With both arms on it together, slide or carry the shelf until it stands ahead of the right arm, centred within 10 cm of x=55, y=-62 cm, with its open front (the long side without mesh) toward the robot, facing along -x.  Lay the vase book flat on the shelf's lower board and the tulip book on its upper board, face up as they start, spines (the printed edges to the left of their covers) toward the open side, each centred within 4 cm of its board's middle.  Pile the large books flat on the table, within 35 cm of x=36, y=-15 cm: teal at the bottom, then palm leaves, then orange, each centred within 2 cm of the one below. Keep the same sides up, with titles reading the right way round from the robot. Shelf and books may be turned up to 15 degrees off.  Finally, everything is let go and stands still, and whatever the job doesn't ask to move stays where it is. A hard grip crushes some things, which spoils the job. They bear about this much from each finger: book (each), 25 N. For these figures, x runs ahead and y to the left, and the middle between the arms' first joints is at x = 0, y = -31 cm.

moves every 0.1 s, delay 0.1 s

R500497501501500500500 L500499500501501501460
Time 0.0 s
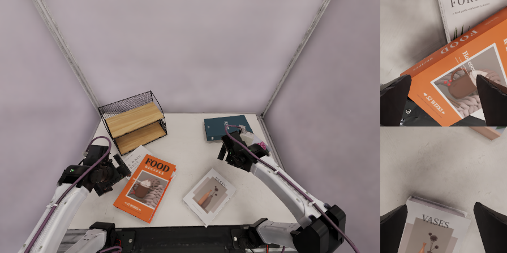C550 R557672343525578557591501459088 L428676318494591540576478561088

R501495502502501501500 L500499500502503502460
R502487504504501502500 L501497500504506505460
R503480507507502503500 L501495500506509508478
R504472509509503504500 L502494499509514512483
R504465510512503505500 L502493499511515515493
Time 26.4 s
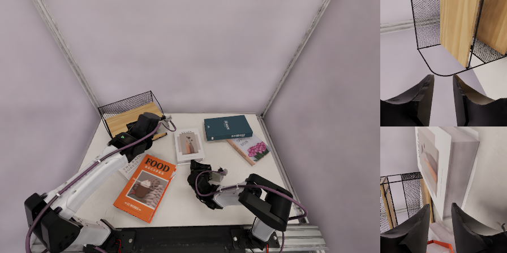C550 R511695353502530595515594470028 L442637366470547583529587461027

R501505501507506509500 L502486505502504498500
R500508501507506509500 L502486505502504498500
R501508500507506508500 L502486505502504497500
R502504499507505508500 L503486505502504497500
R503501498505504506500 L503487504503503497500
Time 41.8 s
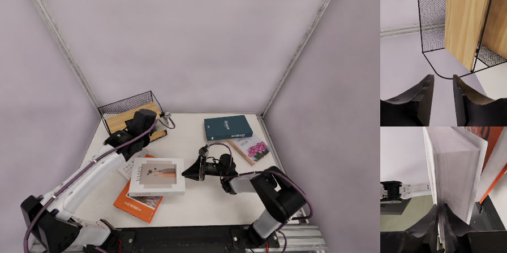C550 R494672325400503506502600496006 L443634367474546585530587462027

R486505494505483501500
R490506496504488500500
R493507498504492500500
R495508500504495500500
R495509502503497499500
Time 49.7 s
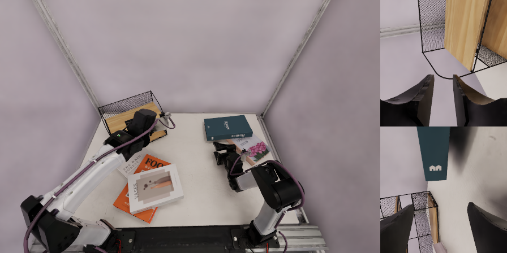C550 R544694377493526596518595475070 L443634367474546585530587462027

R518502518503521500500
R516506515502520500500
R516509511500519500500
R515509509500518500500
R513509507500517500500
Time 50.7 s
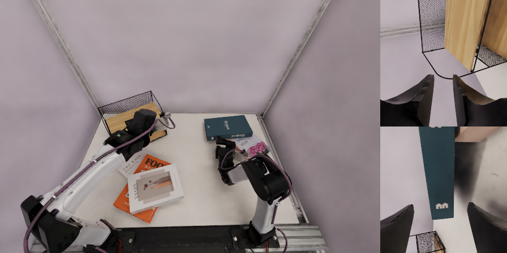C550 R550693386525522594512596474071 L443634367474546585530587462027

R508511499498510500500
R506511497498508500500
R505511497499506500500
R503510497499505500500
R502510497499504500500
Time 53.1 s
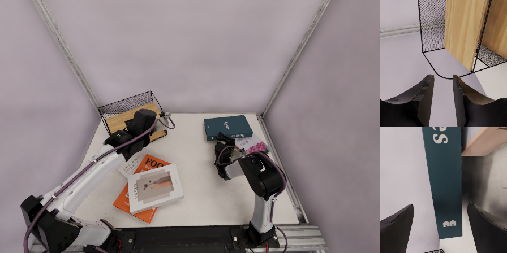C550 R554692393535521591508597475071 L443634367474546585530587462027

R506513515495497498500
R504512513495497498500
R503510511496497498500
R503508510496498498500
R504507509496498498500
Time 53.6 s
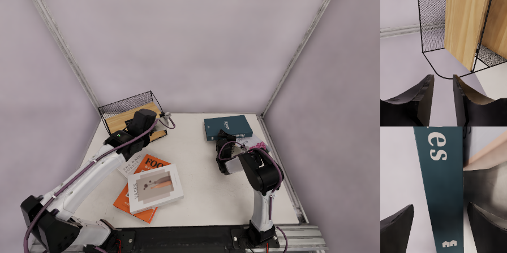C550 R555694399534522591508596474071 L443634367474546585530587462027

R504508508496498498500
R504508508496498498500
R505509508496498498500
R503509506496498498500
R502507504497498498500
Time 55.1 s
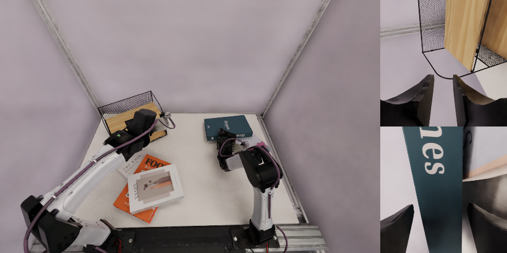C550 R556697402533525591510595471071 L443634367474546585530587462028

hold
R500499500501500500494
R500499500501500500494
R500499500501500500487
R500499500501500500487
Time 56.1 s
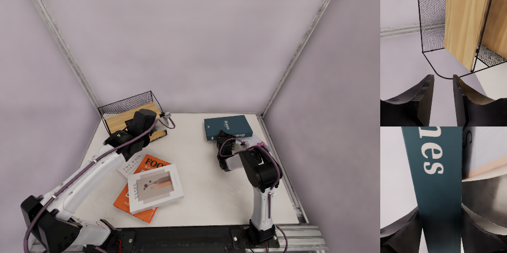C550 R556696402533524591510595471041 L443634367474546585530587462028

R501500499500500500487
R501500499500500500489
R500500499500500500491
R500501499500500500493
R501501499500500501494
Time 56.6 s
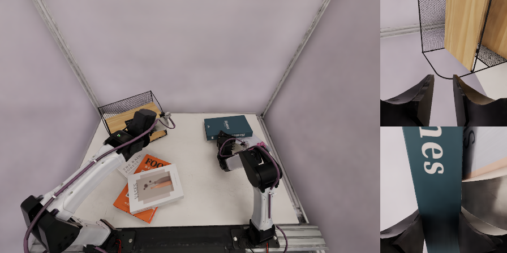C550 R556696402533524591511595472035 L443634367474546585530587462028

R501501499500500501494
R501501499499500501504
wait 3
R500499499501500500500
R500497499
R500493499504500499500
R500488499506499498500
R501483499509499497500
R501479499510498496500
R500478500511498496500
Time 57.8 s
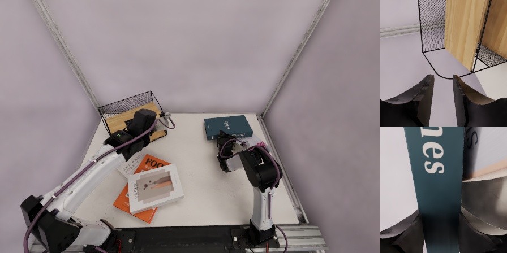C550 R557695402532520592512596475035 L443634367474546585530587462028

R499478501510499496500
R498481501509499497500
R498486501506499497500
R499490500505500498500
R499493500504500498500
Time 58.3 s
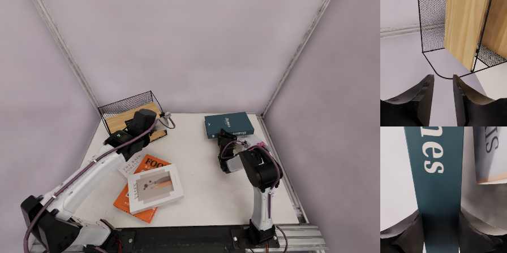C550 R557691402532514594513597481035 L443634367474546585530587462028

R499493500503500498500
R499494500503500498500
R499496500
R499497500
hold
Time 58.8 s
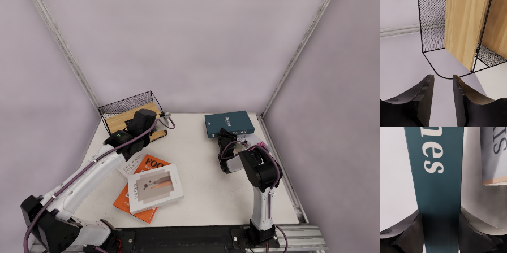C550 R557689402532511594515598484035 L443634367474546585530587462028

hold
hold
hold
hold
hold
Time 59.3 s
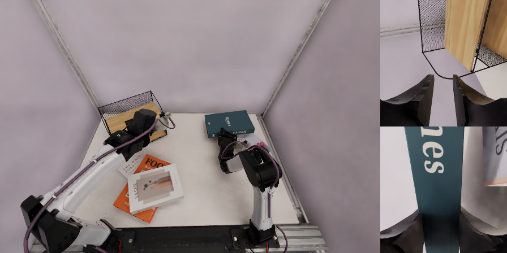C550 R557689402532510594515598485035 L443634367474546585530587462028

hold
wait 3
R500500499499497500500
R499499499499494500500
R497498497499490500500
R494494497499486501500
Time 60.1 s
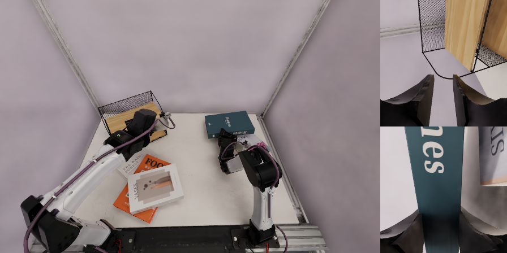C550 R557691402530512595516597483035 L443634367474546585530587462028

R493490496500484501500
R490483495501482501500
R486477492502481501500
R484474490503480501500
R482475486503479501500
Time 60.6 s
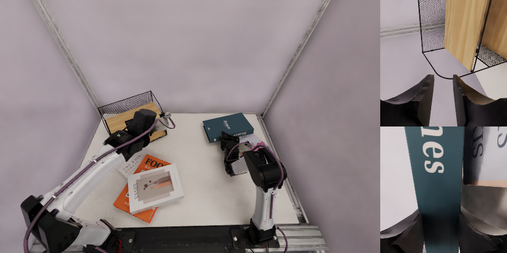C550 R557693398516516597517597481035 L443634367474546585530587462028

R482478484503478501500
R481479481502477501500
R480478479503477501500
R477476475503476501500
R475477472503475501500
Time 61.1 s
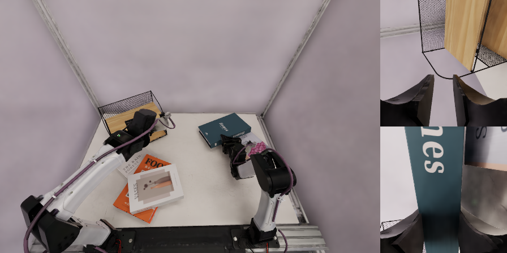C550 R554692391495519598520596482035 L443634367474546585530587462028

R475479469503474501500
R474480467502474501500
R474483464502474501500
R473483462502473501500
R473485460502473501500
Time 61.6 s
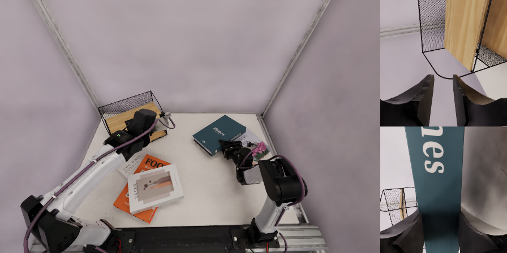C550 R549690379471521594522596485035 L443634367474546585530587462028

R474486458501472501500
R474487457501472501500
R473489456501471501500
R474491457501472501500
R475493458501472501500
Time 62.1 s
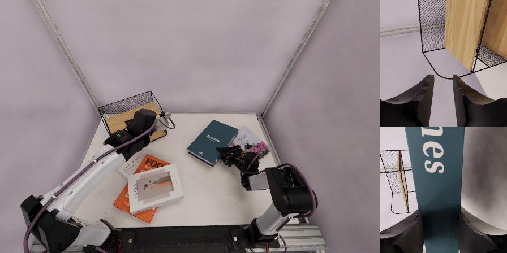C550 R542689365448522582524596489035 L443634367474546585530587462028

R478494461500474501500
R480494463501474501500
R482495465501475501500
R483496465500475502500
R484497468500476502500
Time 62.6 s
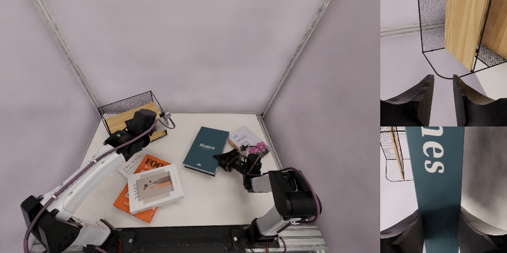C550 R538690354429523567525596493035 L443634367474546585530587462028

R486497470500476502500
R487497474500477502500
R489498477500477502500
R490498482500477502500
R492499486500478502500
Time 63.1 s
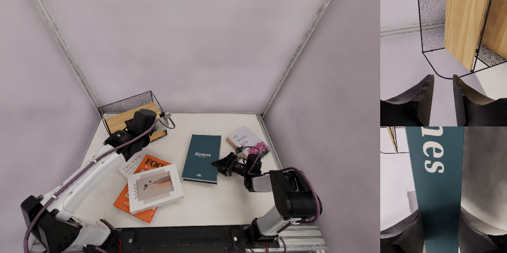C550 R535691346417524550526596497035 L443634367474546585530587462028

R494501489500480503500
R495502489499482503500
R496502490499486503500
R496501492500489503500
R497500493501491504500
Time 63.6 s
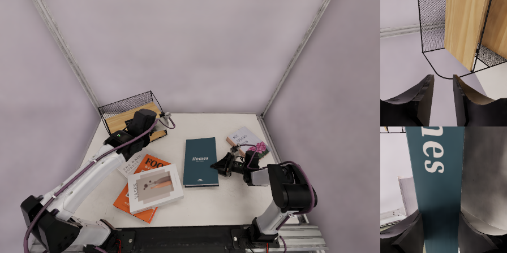C550 R534695344412526539528596499035 L443634367474546585530587462028

R497500495501492504500
R498498496501493504500
R497497497501494504500
R498498497500494504500
R498498497500495503500
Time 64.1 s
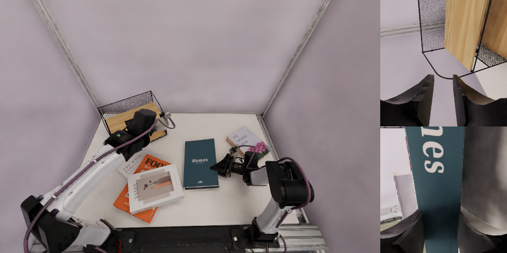C550 R534697344410525537526596500035 L443634367474546585530587462028

R498497497500495503500
R498496497500496502500
R498496497500496502500
R498496497500496502500
R498496497500496502500
R498496497500496502500
R498497497500496502500
R498497498500497502500
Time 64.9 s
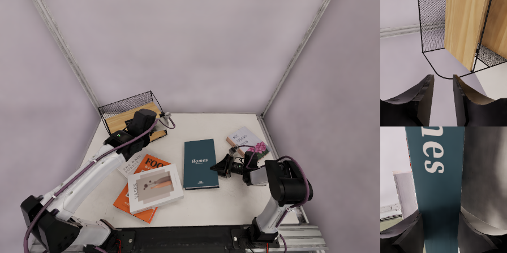C550 R533697343409524535526597501035 L443634367474546585530587462028

R499497498500498502500
R499497499
R500497500
R500498501
hold
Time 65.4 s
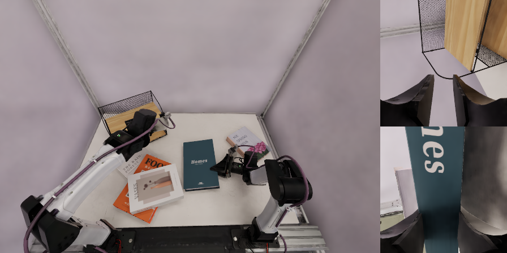C550 R533697343408522533524597501035 L443634367474546585530587462028

hold
hold
hold
hold
R500499501500500500540
R500500501500500500540
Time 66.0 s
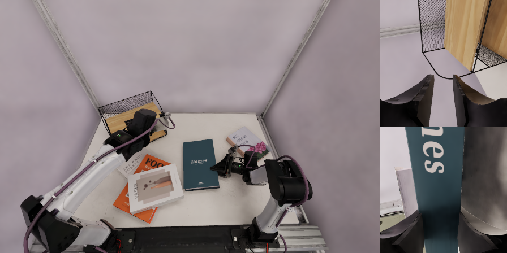C550 R533697343408522533524597501042 L443634367474546585530587462028

R500500501500500500539
R500501500499500499510
R500502499499500499506
R500502499
R500502499
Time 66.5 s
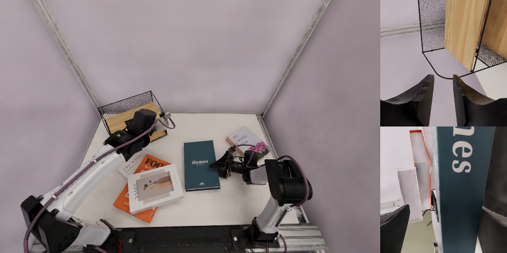C550 R533696343408522532523597501081 L443634367474546585530587462028

R500502499
hold
hold
R500501501499501498500
R500501502498501497500
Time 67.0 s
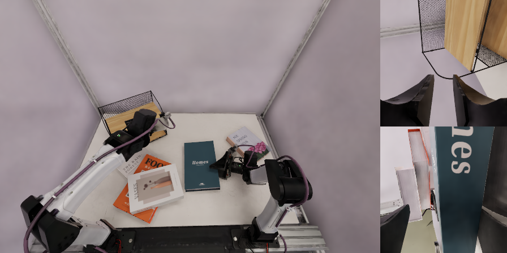C550 R533697343408523532524597500081 L443634367474546585530587462028

R500502503495502495500
R500503505493502493500
R500503504492503491500
R500505502491502490500
R501507498491502488500
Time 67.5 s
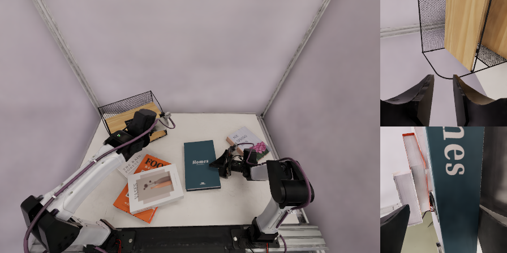C550 R533697345410531532530595494081 L443634367474546585530587462028

R502508497491501488500
R504508495491501487500
R505507494492501486500
R507506492493501486500
R508506492493501486500
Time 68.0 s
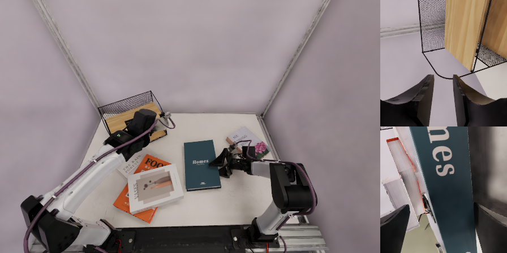C550 R535699345416546530543589486081 L443634367474546585530587462028

R512505490494500488500
R516505489495500490500
R521504487496500492500
R523502487497500494500
R518500491498501495500
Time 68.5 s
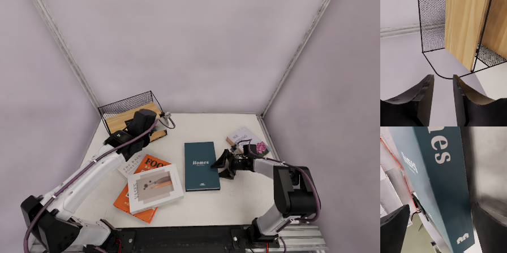C550 R540700342421556527553583482081 L443634367474546585530587462028

R515494491499500496500
R514489491499499497500
R513486493
R512486494
R506491493
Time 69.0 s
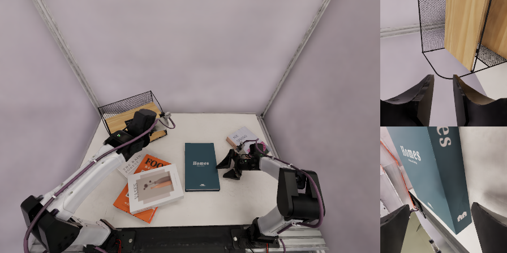C550 R546696341423558527555582483081 L443634367474546585530587462028

R502496493
R501498495
R501498497
R501498498
R501498499
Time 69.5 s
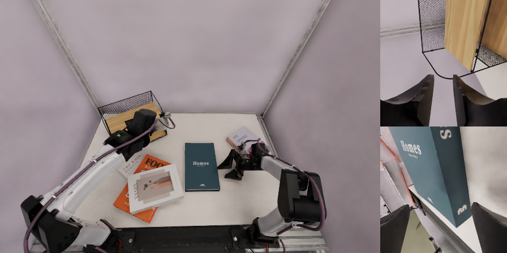C550 R546696339423559525556581482081 L443634367474546585530587462028

R501498500
R501498500
hold
hold
hold
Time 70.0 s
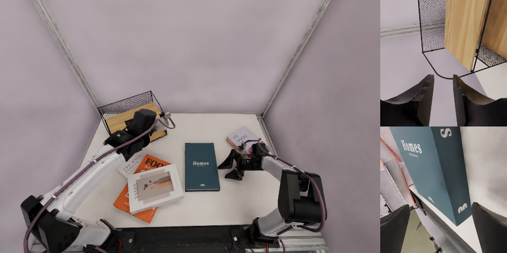C550 R547695339423559526556581481081 L443634367474546585530587462028

hold
R505500499500502499494
R510500497500503498494
R524499493500508496487
R535500488499511494487
R530503487498510494487
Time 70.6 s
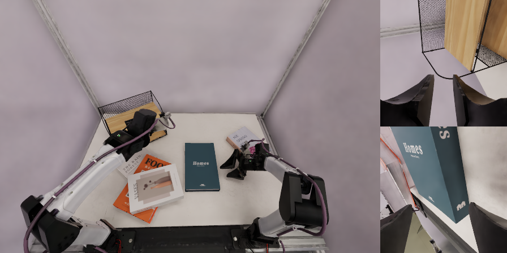C550 R553693340426559533556581480067 L443634367474546585530587462028

R531505482496512494487
R530507477494513493487
R527508477493512495487
R532503479494516494487
R532501480495518494487
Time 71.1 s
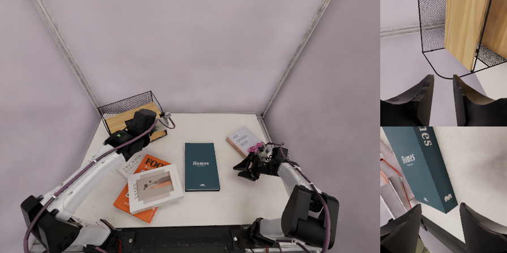C550 R567689338439563547558577472046 L443634367474546585530587462028

R532498481495522494487
R532496483496524495487
R528495488496525497491
R525497490496526499495
R523498494496527501500
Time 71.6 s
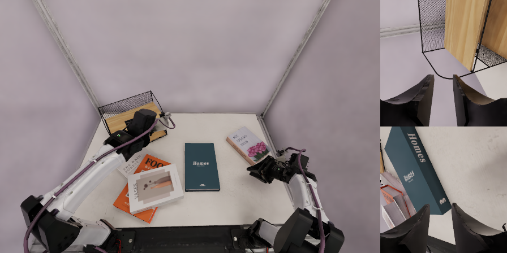C550 R580682336460565565556573460028 L443634367474546585530587462028

R522498497498528502500
R523498502500528502500
R524498506502529502500
R525499510503529503500
R527500512505530503500
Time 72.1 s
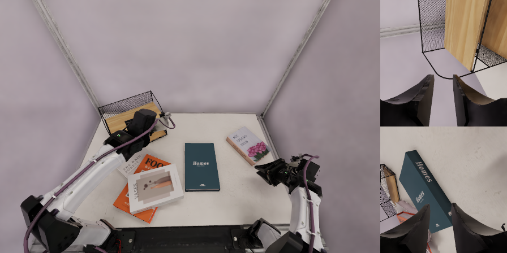C550 R587676336482562576542575449028 L443634367474546585530587462028

R529502515506530503500
R530503517508530503500
R532504520509530503500
R533505522511530503500
R533508525513529503500
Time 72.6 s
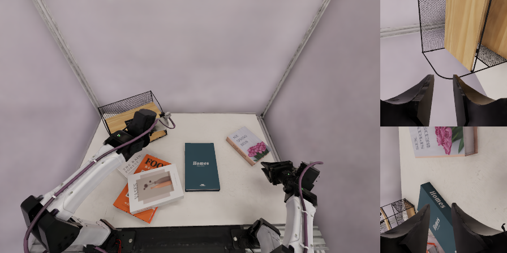C550 R595675340506556583523580445028 L443634367474546585530587462028

R535509526514529503500
R537510526515528502500
R538510527516527502500
R536510524515524501500
R532509522515521500500
